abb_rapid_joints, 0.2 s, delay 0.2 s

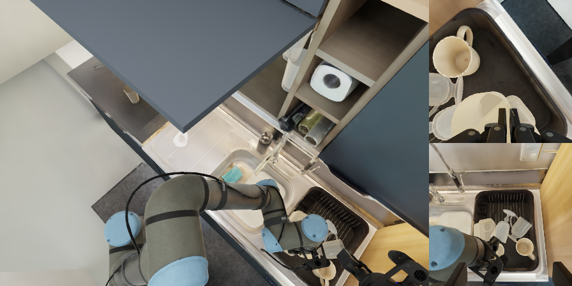R joints -73 -55 -112 -78 84 15, 375 -315 612, 46 2 -89, 0 -100 -1, 88. L joints -126 -120 -103 -41 79 90, 398 -264 226, -5 -24 -97, -80 59 -10, 7. Camera 133 -41 1290, 32 30 -90, 68 -73 0
T_ROB_R: MoveAbsJ [-73.1,-54.7,-111.9,-77.8,84.2,15.3], vmax, fine, tool0;
T_ROB_R: g_MoveTo 87.6;
T_ROB_L: MoveAbsJ [-126.1,-120.0,-102.6,-40.6,78.7,89.9], vmax, fine, tool0;
T_ROB_L: g_MoveTo 6.9;

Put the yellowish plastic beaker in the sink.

T_ROB_L: MoveAbsJ [-121.0,-100.2,-119.8,-36.9,81.9,91.3], vmax, fine, tool0;
T_ROB_L: g_MoveTo 0.3;
